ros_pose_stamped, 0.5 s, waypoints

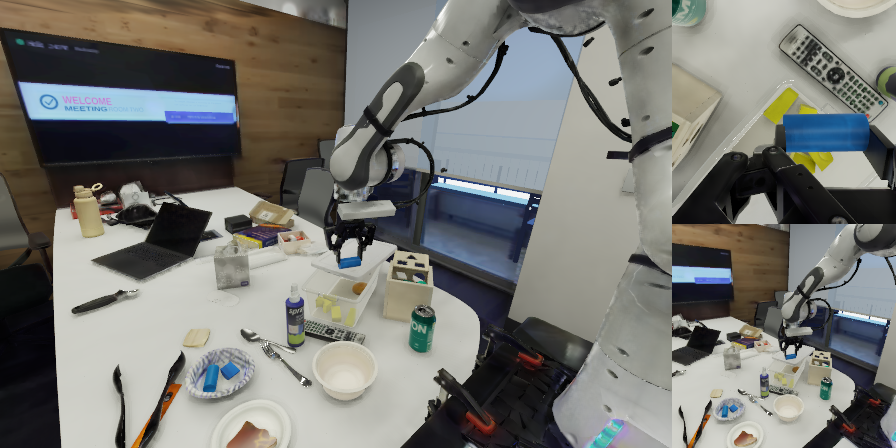R 569 -7 246, -3 0 -100, 38 93 -1, 59. Camera 43 505 609, 71 -62 -34, -65 -76 3
pose: {position: {x: 0.5688, y: -0.0075, z: 0.2462}, orientation: {x: -0.193, y: -0.981, z: 0.004, w: 0.013}}
gripper: {position: 0.0593}

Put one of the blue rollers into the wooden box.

pose: {position: {x: 0.5415, y: -0.2197, z: 0.2165}, orientation: {x: -0.328, y: -0.945, z: -0.002, w: 0.001}}
gripper: {position: 0.0193}
